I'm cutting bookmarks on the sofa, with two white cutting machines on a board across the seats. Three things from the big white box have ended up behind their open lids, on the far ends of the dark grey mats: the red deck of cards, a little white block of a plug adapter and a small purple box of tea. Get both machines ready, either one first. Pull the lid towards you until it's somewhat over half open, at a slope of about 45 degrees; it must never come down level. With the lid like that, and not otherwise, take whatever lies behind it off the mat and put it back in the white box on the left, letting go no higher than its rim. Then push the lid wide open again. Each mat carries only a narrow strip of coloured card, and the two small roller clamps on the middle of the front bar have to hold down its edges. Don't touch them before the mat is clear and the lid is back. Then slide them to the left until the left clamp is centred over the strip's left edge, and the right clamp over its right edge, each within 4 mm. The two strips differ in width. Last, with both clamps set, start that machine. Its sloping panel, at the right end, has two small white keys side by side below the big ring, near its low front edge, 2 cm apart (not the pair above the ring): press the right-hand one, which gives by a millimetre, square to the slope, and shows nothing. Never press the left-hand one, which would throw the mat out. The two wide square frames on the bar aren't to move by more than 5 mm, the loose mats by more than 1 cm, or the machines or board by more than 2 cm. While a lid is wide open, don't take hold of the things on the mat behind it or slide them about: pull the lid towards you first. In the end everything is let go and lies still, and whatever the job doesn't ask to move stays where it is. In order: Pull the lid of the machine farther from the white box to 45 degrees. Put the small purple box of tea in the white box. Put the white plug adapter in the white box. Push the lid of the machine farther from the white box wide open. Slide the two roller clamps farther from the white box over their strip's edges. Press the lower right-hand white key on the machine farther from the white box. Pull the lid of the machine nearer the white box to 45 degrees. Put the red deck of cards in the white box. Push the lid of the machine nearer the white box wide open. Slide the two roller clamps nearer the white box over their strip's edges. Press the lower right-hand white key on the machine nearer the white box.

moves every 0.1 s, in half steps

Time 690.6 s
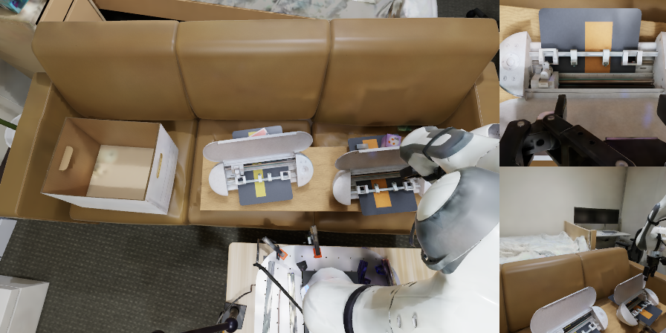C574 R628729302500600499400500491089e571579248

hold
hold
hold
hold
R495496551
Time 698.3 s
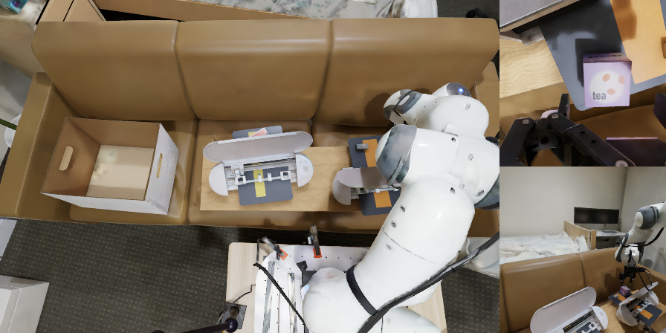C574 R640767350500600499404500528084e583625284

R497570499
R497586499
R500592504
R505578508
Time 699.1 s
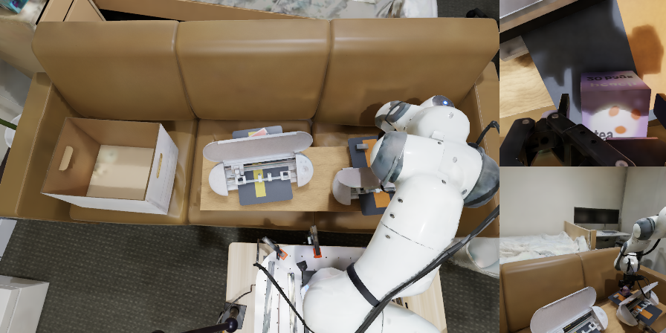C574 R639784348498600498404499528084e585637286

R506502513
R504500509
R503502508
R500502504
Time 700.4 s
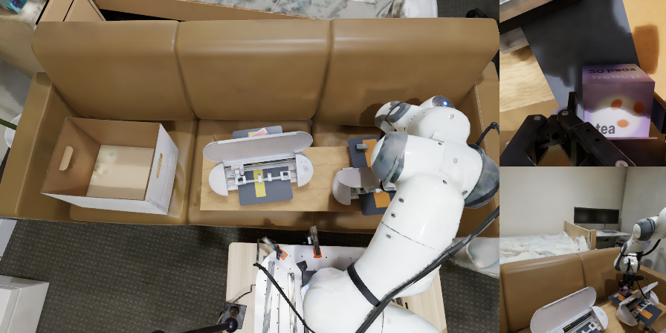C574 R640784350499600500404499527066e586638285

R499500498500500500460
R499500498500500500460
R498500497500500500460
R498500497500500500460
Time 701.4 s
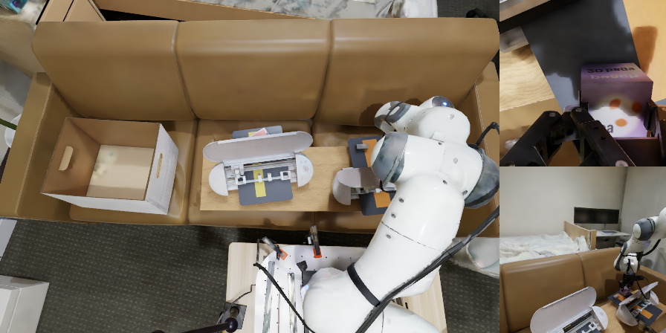C574 R640784350500600501404499527052e586638285

R500500496
R500500496
R500500496
R500500496
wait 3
R499448498
R499398498
R482340502
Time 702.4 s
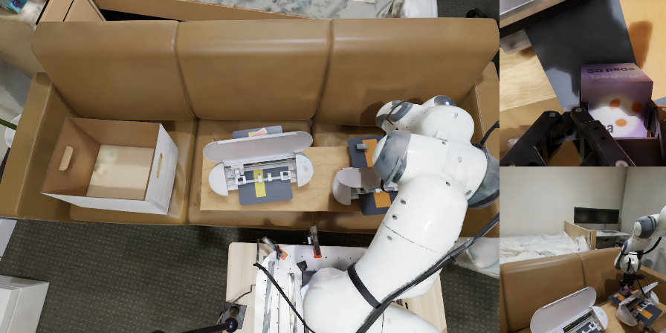C574 R640780350499600501404499528052e585633284

R466294503
R431284499498496504490
R399292494499494506490
R383306488499496506490
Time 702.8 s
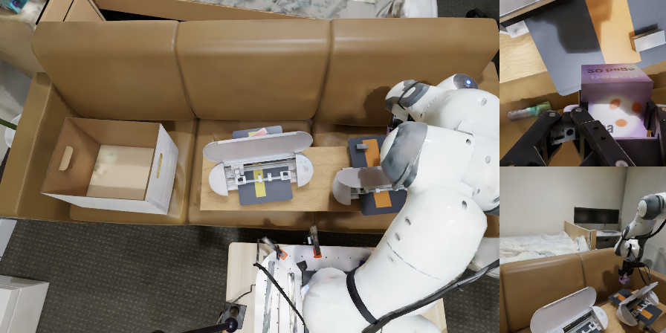C574 R631752352496600503403495526052e579612279

R382318483498496504490
R375334480498498504490
R368346480
R349376480499502503490
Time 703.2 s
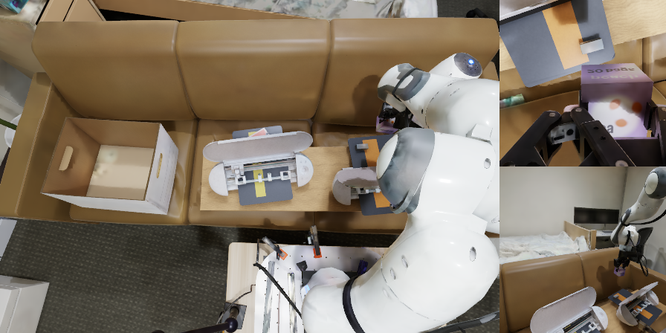C574 R611730351491600503403491522052e568593269

R333402481499502503490
R323438483501502502490
R317464485501502502490
R320478490503502501490
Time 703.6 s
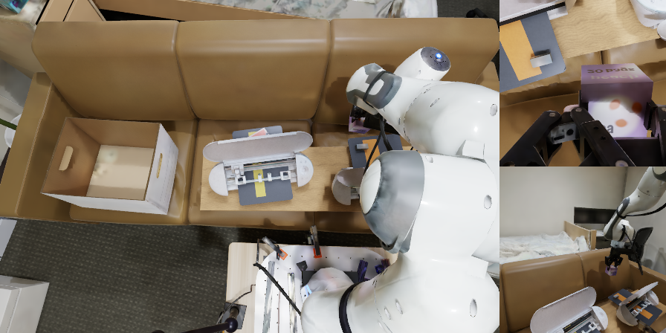C574 R583722348487599502403487520052e558584260

R324484497506504501490
R327482502506504501490
R327478504507506503490
R325476508508506505490
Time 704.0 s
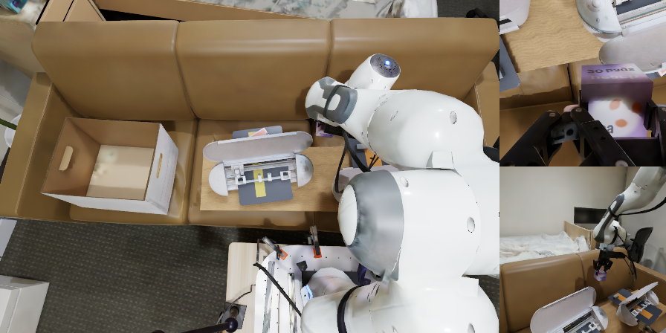C574 R555723345485599502403485517052e551581256

R323474509508506505490
R323474509508506505490
R322474512508506505490
R321476513508506505490
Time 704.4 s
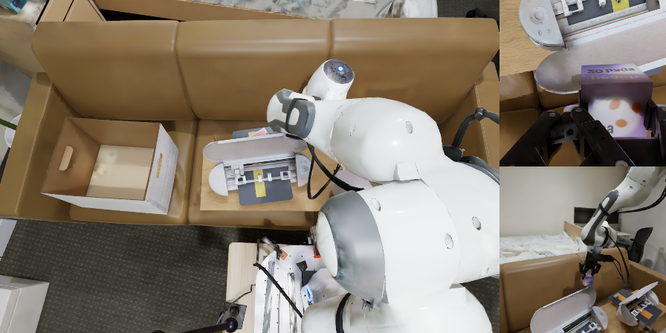C574 R527722343482598504403482515052e544580254

R319478514509506506490
R318478513507506507490
R316480514507506507490
R314482515505506508490
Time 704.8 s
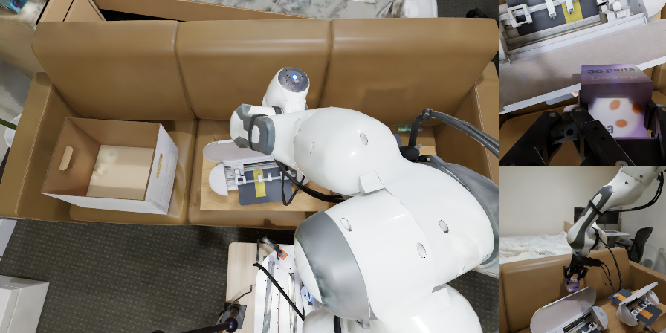C574 R500720340480598505403479513052e537580252

R310486515505506508490
R307490515505506508490
R304496514505506508490
R304498510505506508490
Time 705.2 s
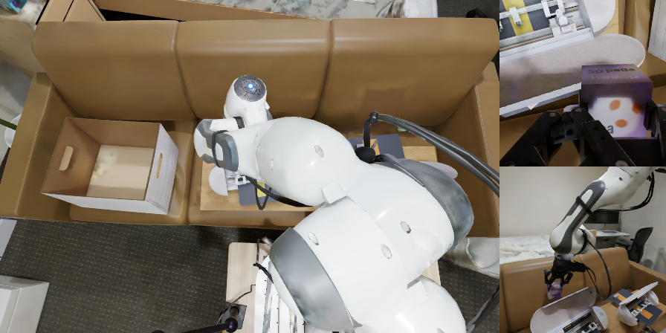C574 R472718335475597507404475511052e529582252

R304500505504506507490
R304500502506504506490
R302500499506504506490
R301502497507504507490
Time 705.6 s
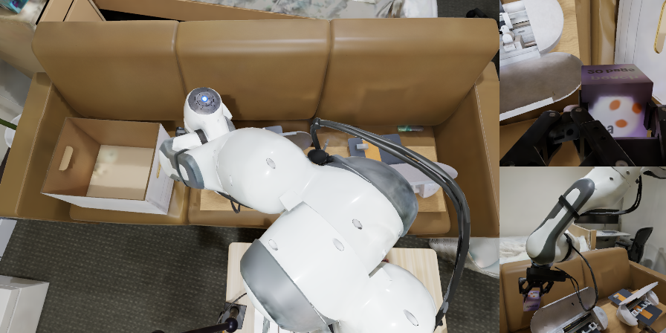C574 R449718330473596507404472509052e521586252

R300502496505506508490
R300504496505506508490
R300504496506504506490
R298504497506504506490
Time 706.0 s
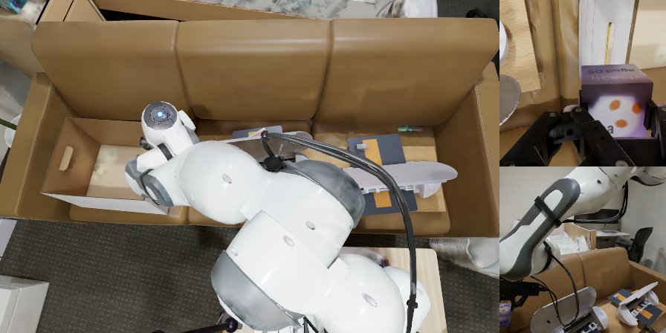C574 R418718322468594509406467507052e509593252

R297506495506504506490
R299508494506504506490
R302510492505504504490
R329532501505504504490
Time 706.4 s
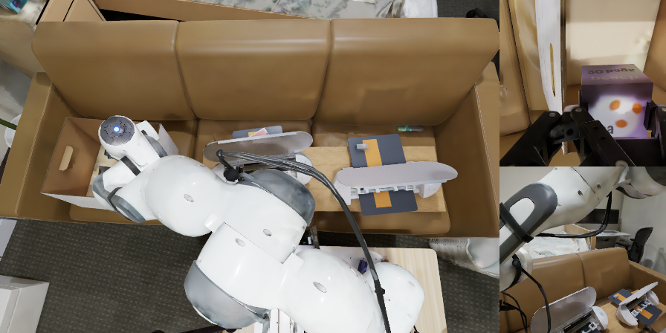C574 R392718316464593510407464506052e497603251

R353552509504504502490
R386596523504506500490
R410632534503506498490
R427652538503506498490
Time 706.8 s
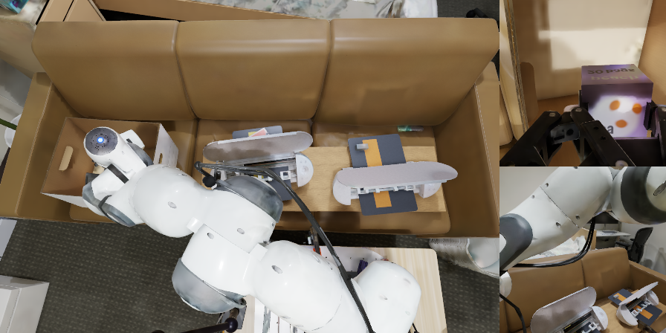C574 R379728315464593509407463506052e489616252

R434660538504506500490
R438638533506504501490
R438614530506504501490
R441578523507504503490
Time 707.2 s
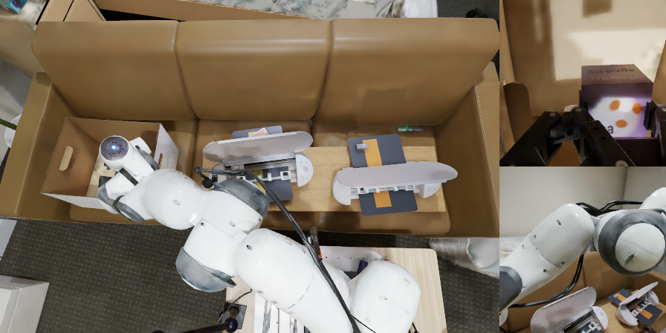C574 R375752318464593509407464507052e484638255

R446554520506504501490
R457528514507504500490
R464510511506504498490
R471500507506504498490
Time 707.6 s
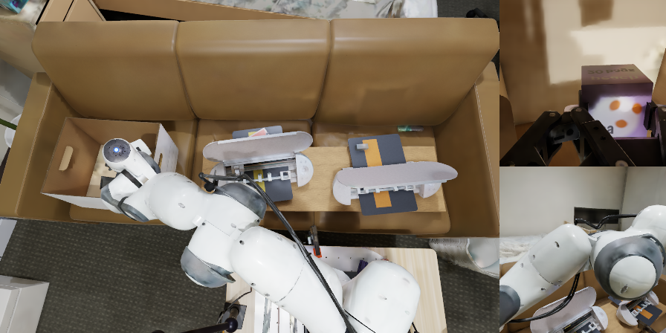C574 R371758319463593509407463507052e483648255

R474498505503504498490
R479498504
R483500504505504497490
R482498505504502500490
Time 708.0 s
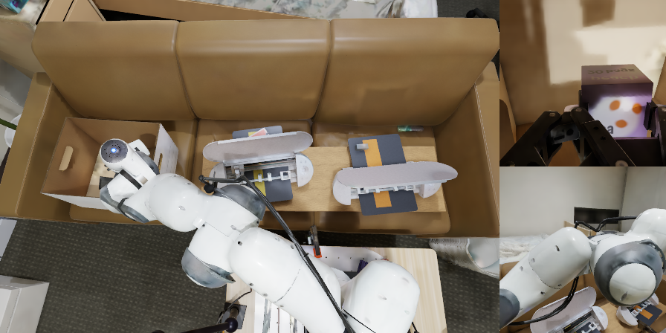C574 R371759319465593510407464507052e483650255

R482492505
R483486506
R489484509
R495488508
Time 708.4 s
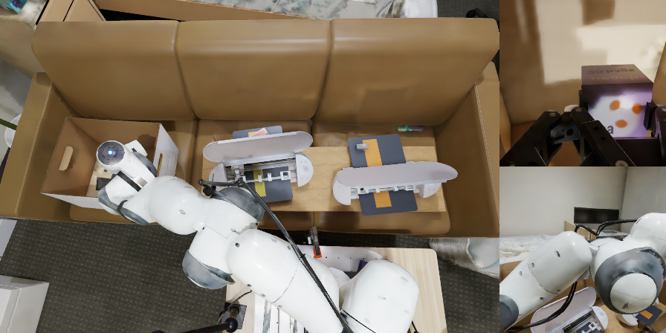C574 R368758320464593512407464507052e482653254

R500494504
hold
R504502500
R503502498
R503500498
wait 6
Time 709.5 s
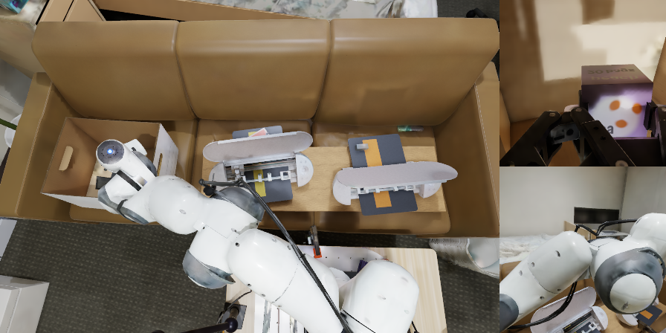C574 R368758320464593512407464507052e482653254

hold
hold
hold
hold
R501496502
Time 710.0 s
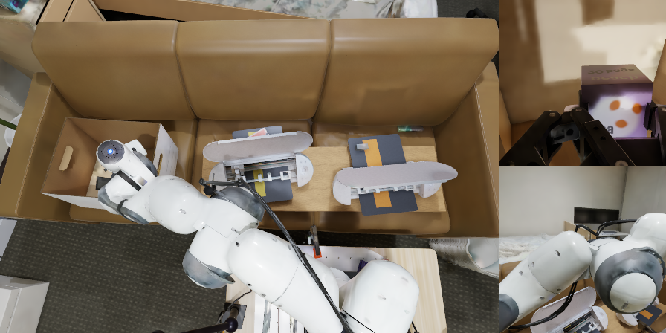C574 R368758320464593511407464508052e482653254

R501496502502500499524
R501498502502500499524
R500500500502500499524
R500500500502500499518
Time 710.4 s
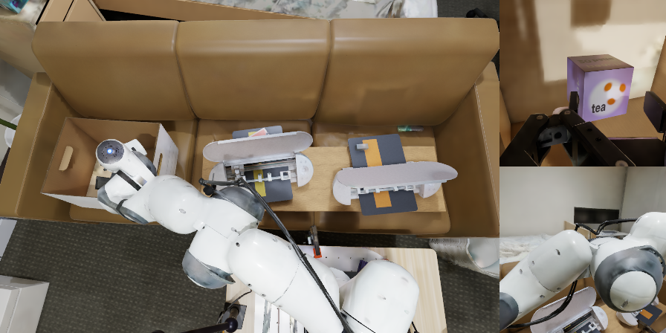C574 R368757320464593511407464507072e482652254

R500502500502500499508
hold
hold
hold
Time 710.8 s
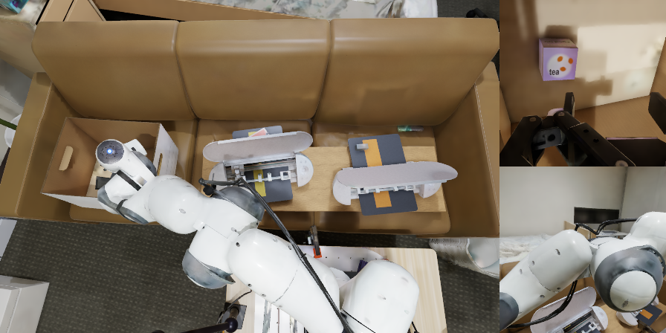C574 R369757320465593511407464507076e482652254

hold
hold
hold
hold
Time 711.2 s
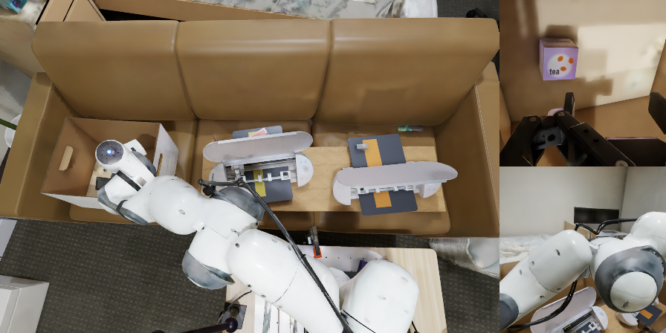C574 R369757320465593512407464507076e482652254

hold
hold
R513450499
R526400495
R541344490
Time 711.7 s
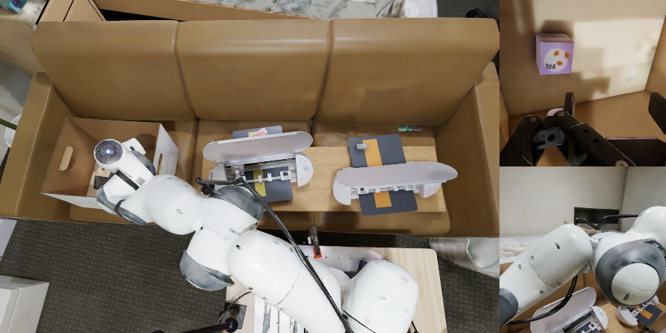C574 R368751321464592514408462506076e482645254

R557304482
R575304476493500497500
R589322471492500495500
R616380470491498494500
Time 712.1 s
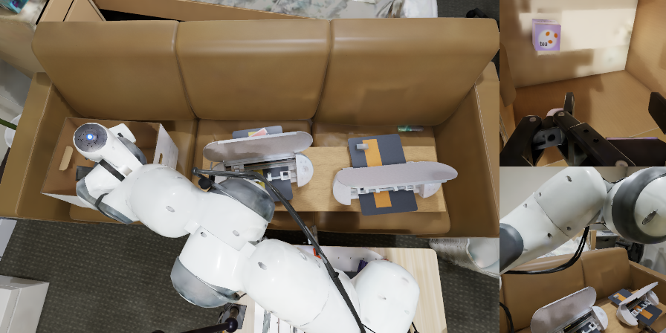C574 R374723322463591516408461508076e487620252

R636428474490494492500
R669478482491492489500
R692504491492490491500
R703510493493490493500
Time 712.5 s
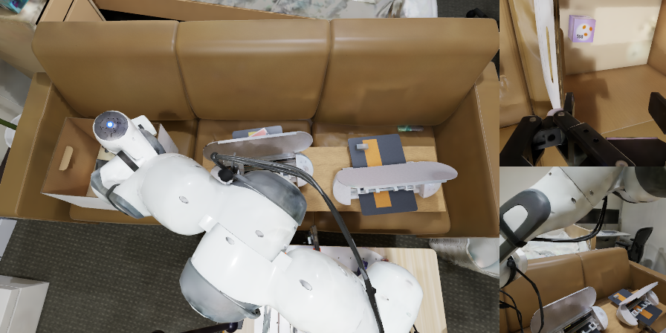C574 R397719324468594513406467509076e498603251

R705506494494490494500
R700496493496488493500
R693490493497488495500
R686486494497488495500
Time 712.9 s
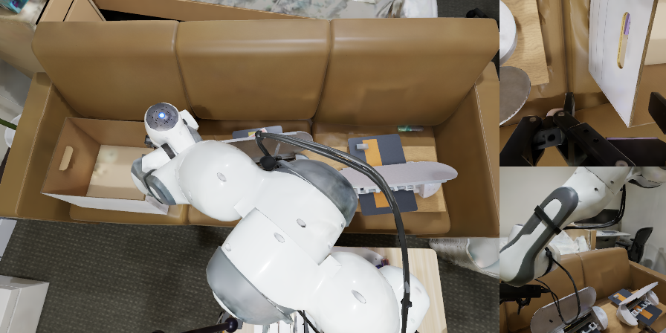C574 R428722326473596510404472507076e510593253

R683486496498488497500
R680486498498488497500
R679488501498490497500
R676488503498490497500
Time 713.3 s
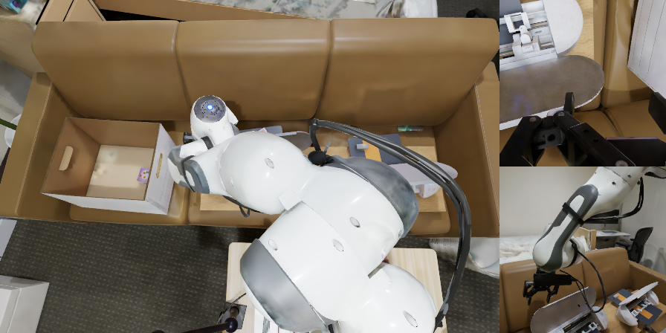C574 R458723328477597508403477506076e522585252

R674488507498490497500
R670488509499488498500
R668488511499488498500
R668488513498488497500
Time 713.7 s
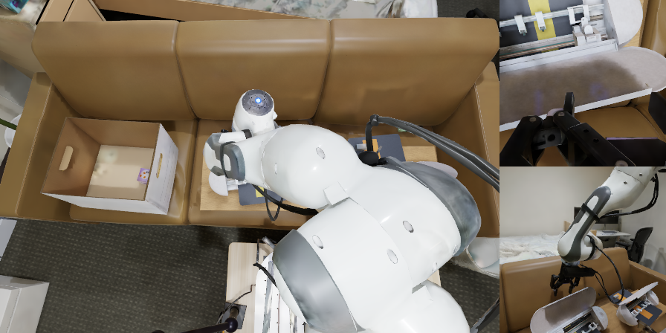C574 R487724331481598507402481504076e532581251

R666488514498488497500
R667488516498488497500
R667488519498488497500
R668490520498490497500
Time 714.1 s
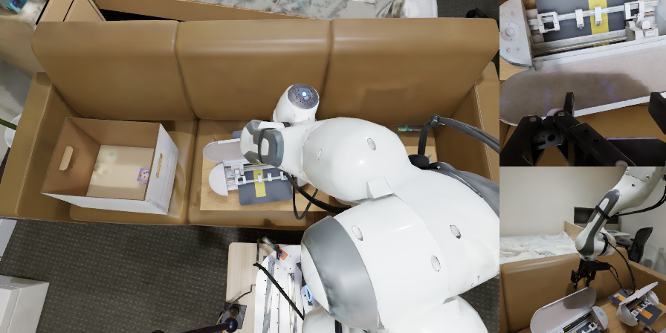C574 R516725333485599505401485502076e540578250

R669490522498488497500
R670492524498488497500
R672492527497488495500
R671492530498486494500
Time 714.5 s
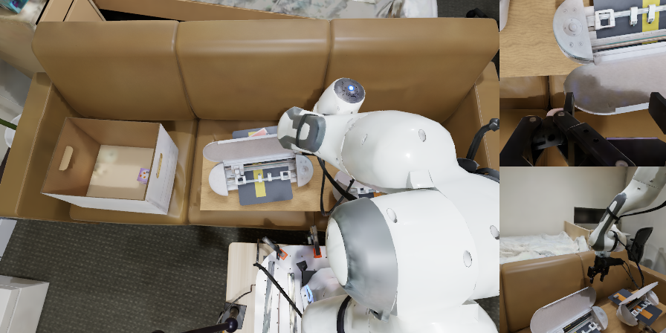C574 R544726334489599504401488501076e547578251

R670494536498486494500
R670502543497486495500
R672512546497486495500
R671540554497486495500
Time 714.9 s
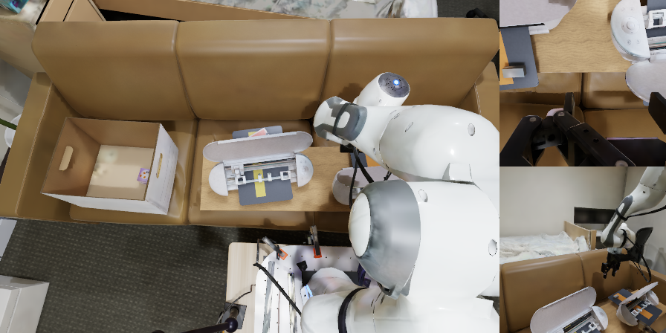C574 R571725336493600503400493499076e555580254

R668568558497486495500
R654602562496488493500
R645628566496488493500
R632648572497486492500
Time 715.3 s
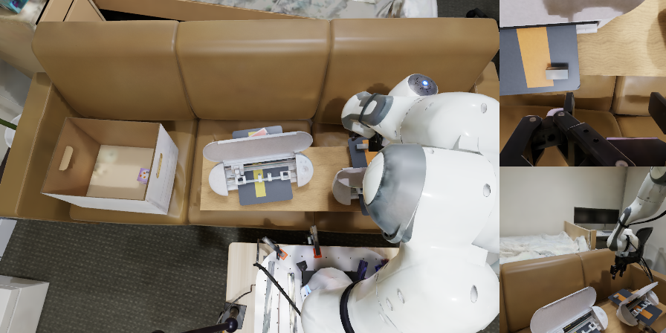C574 R595737339496600500400496497076e562589265

R627658575500486493500
R605660571500486493500
R584658565501488494500
R548644557502490499500
